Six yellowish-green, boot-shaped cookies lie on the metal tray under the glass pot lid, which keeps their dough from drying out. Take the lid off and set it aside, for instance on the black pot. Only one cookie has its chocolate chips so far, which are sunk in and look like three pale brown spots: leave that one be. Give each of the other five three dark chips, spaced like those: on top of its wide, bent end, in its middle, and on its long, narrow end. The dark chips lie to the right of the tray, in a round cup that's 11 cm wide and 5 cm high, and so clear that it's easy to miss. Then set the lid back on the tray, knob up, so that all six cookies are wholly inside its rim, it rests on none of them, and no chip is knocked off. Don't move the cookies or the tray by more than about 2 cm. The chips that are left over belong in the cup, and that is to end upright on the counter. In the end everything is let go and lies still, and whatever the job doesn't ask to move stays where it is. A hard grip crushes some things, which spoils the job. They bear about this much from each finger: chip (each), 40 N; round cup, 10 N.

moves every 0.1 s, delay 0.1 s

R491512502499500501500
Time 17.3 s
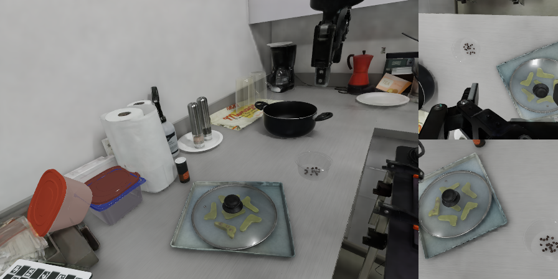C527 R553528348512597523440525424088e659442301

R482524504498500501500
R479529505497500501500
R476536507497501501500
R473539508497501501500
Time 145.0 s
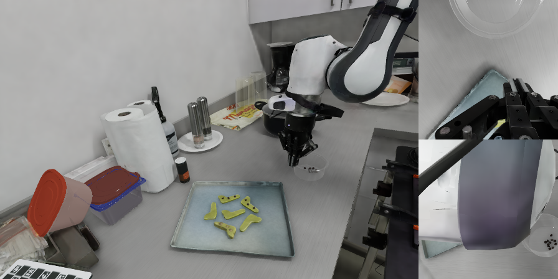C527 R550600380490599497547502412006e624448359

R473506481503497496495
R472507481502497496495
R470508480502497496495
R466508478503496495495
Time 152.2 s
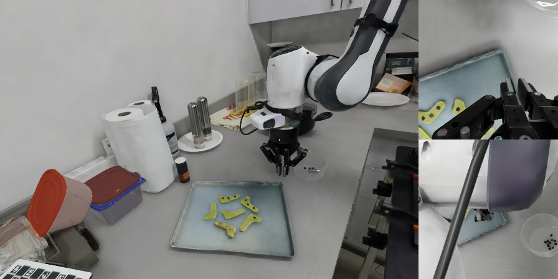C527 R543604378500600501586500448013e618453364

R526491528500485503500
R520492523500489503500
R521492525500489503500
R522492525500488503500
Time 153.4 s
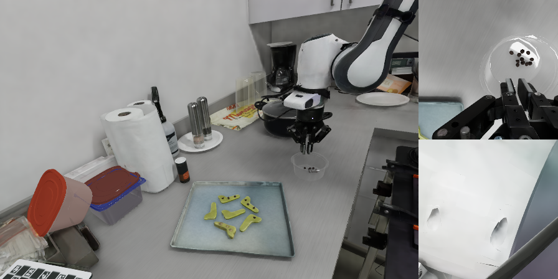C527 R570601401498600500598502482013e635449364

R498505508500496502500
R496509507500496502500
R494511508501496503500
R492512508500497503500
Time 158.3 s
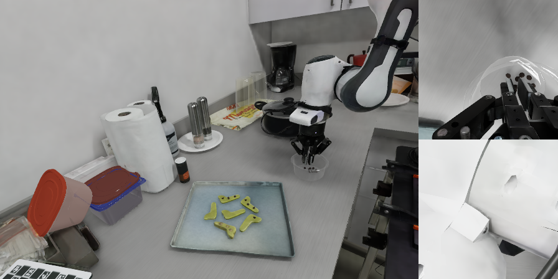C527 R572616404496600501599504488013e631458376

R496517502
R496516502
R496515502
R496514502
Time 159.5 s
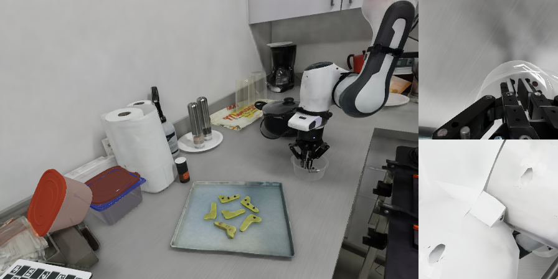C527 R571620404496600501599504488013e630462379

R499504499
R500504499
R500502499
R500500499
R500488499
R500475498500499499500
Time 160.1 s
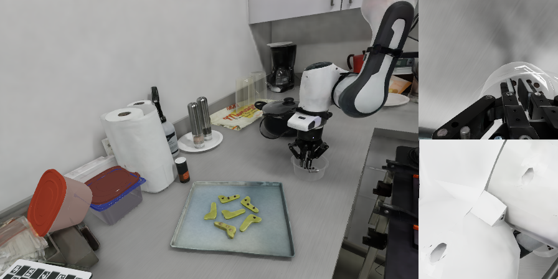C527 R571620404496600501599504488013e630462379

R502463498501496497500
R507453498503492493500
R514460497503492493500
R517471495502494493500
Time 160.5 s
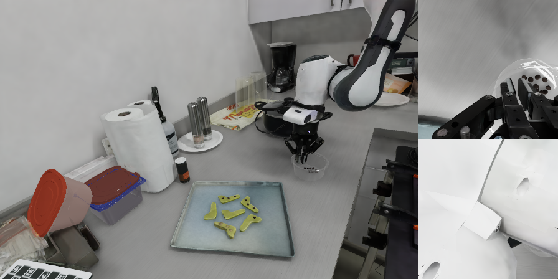C527 R567613405495600502599505490013e631459377

R520483494501496494500
R519490493499498495500
R517493494499498496500
R515493495499499496500
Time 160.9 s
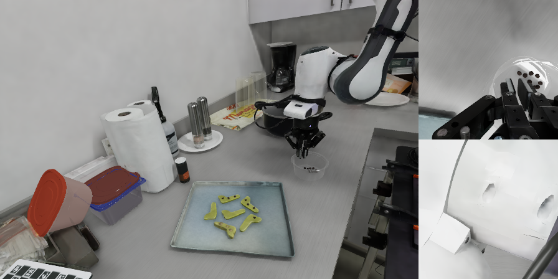C527 R568609405498600503600503493013e632455372

R512493497500499497500
R508494498
R504496499
R501498500
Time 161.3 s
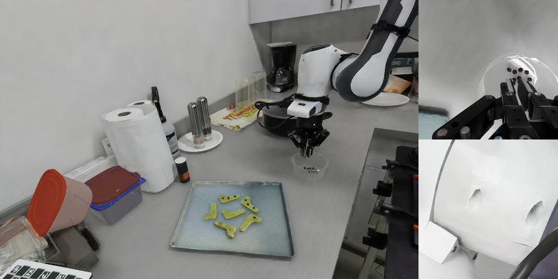C527 R571608404500600503600500494013e633453370

hold
hold
R498502500
R498502500
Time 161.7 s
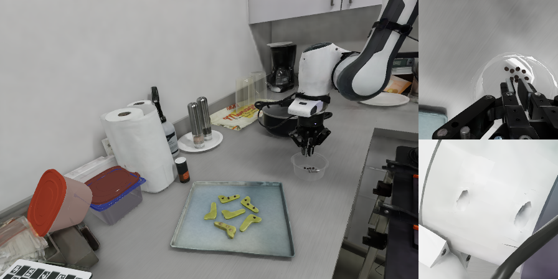C527 R572607403501600503600500494013e633452369

R498502500
R498502500
R498502500
R498502500
R498502500
R498502500
R498502500
R498501501
R498501501
R498500502
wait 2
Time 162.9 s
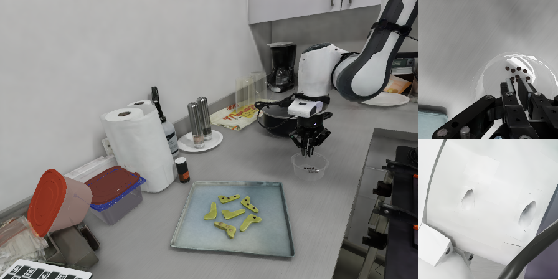C527 R571607404500600503600500494013e633453369

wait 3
R500503501502494500500
R500505503505489499500
R499508505508483499500
R497509505510480499500
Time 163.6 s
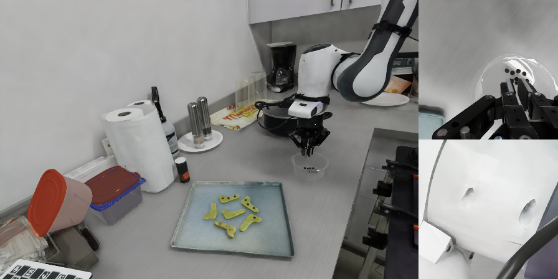C527 R572608405501600506600499503013e632453370

R496510504511479500500
R495510504511479500500
R495513503509484501500
R494516502506489501500
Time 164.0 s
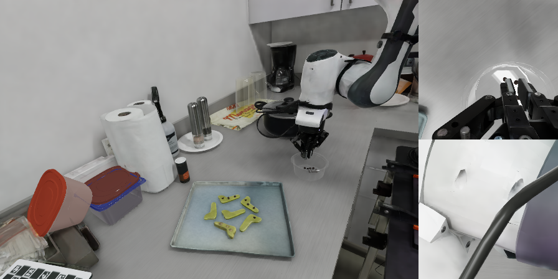C527 R572611406501599516598496522013e628454371

R494518501503494502500
R494518500501497502500
R494514499
R495512499
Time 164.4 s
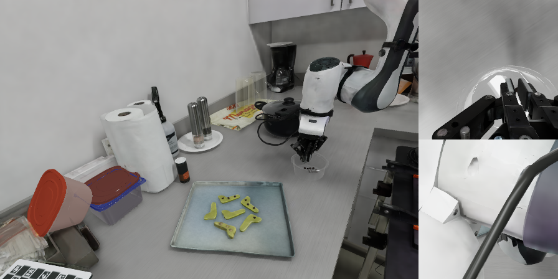C527 R572615407500598520596494529013e626457373

R495510498
R496507498
R496507497
R496507497
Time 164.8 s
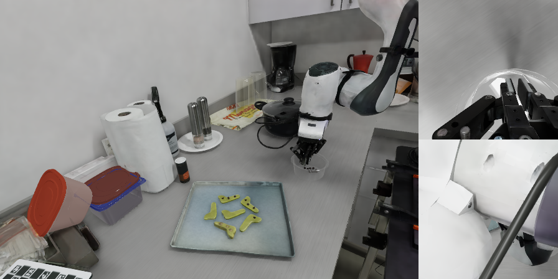C527 R572618407500598520596494529013e625460376

R496507497
R496506497
R496505498
R496504498
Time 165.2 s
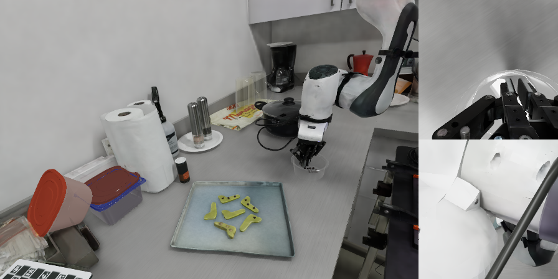C527 R572620407500598520596494529013e624461377

R497503498
R497503497
R497502497
R497501497
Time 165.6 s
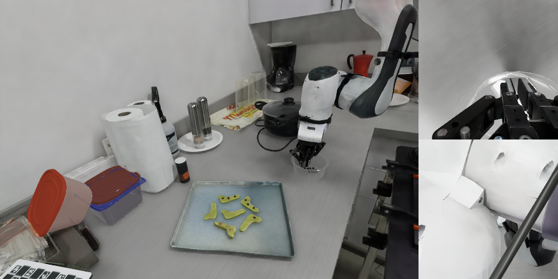C527 R572620407500598520596494529013e624461378

R497501497
R497501497
R498501497
R498500498
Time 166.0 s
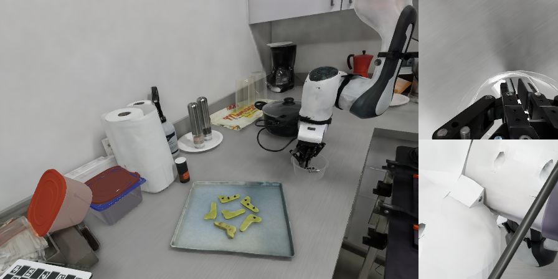C527 R571621407499598520596495529013e624462378

hold
hold
R500500500500500500488
R500500500500500500488
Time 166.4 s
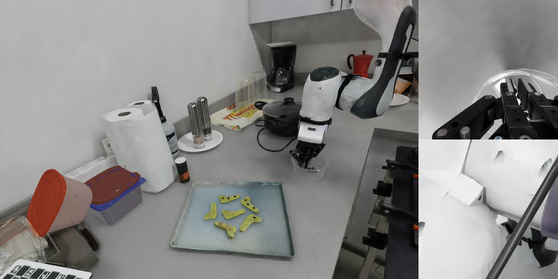C527 R571621406498598520596496529012e624462378

R500500500500500500490
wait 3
R500498500
R500496500
R503478496
R506460492
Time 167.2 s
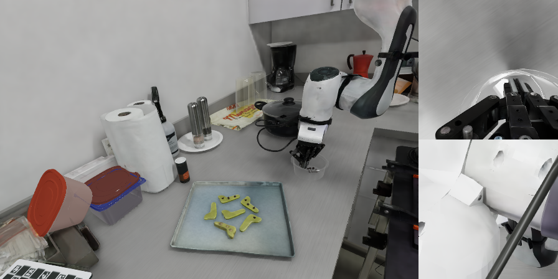C527 R570621406498598519596497529005e624460376

R506439490
R508423488
R502434479501499498496
R497452470500498497496
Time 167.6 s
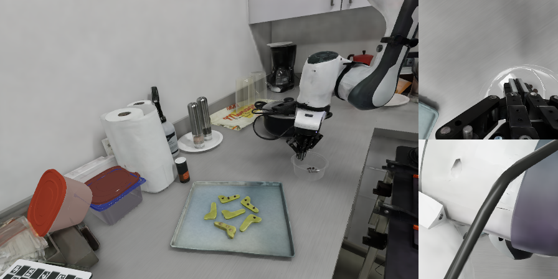C527 R566608405495598518596500527005e626454369

R493472462499498496496
R488488460497498495496
R485497462496499494496
R482501464496499494496
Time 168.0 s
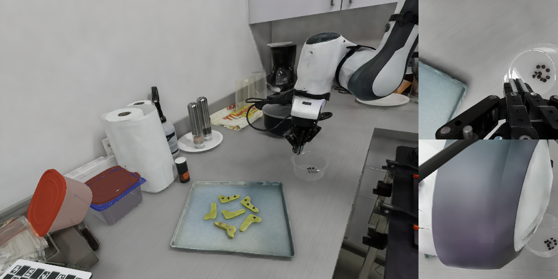C527 R558598394494598517596501528005e626447357

R488501474497499495496
R484503476497500495496
R480505475496501495496
R473507471496501495496
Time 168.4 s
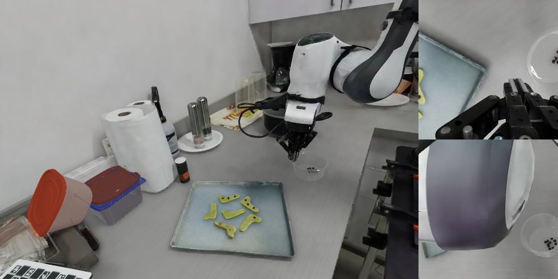C527 R553598387495599515595500530005e623447356

R478506477496501496496
R476507476496502496496
R474508476495502496496
R470508472495502496496
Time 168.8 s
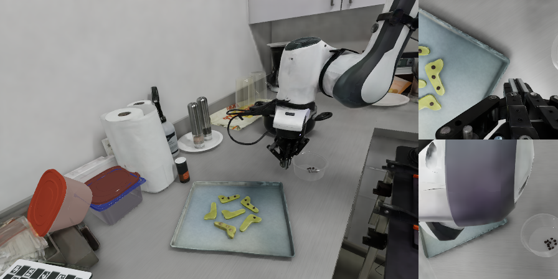C527 R544600380495599512595501530005e619449358

R477507477496501496496
R475507476496501495496
R474508476495502495496
R469508472495502495496
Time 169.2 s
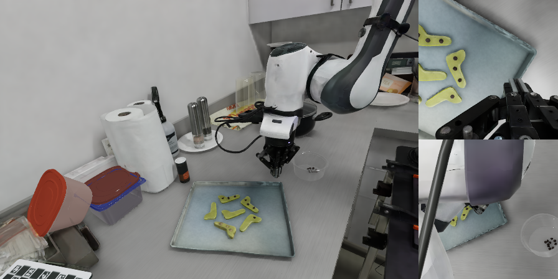C527 R535601373496599509595501531005e615452361

R476506478496502496496
R475507476496501496496
R474507475495501496496
R469508472495501495496
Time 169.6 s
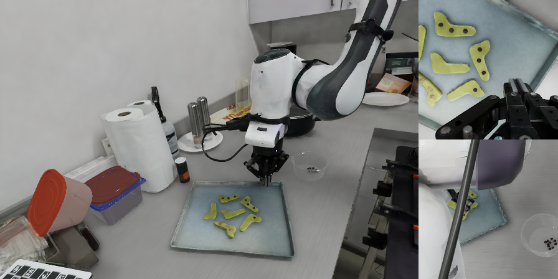C527 R526603366496600506595502531005e609456363

R477506477496502495496
R476511477496502495496
R477516478495501496496
R477519479495501496496
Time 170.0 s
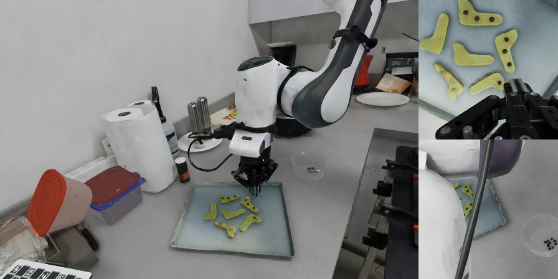C527 R517605359496600504595502530005e603461365

R482518483496501496496
R490520490497501496496
R496521496499501496496
R501520500500501496496
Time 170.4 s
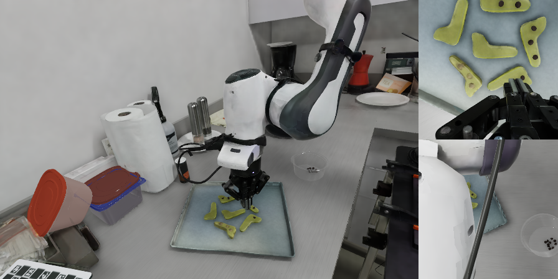C527 R511610353497600500595503530005e598467367

R502518502500501496496
R502514502
R501512502
R501511502
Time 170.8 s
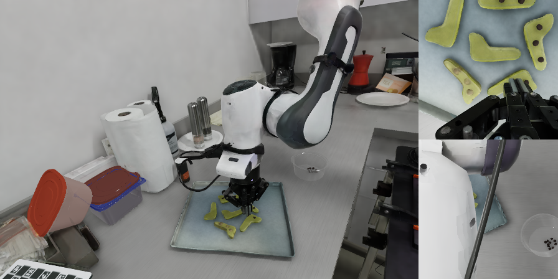C527 R511615353499600499596502529005e595470368

R501510501
R501510500
R501508500
R501505500
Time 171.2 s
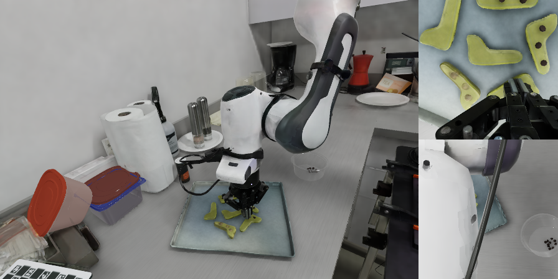C527 R511619353500600499596501529005e593472368

R501502501
hold
hold
hold
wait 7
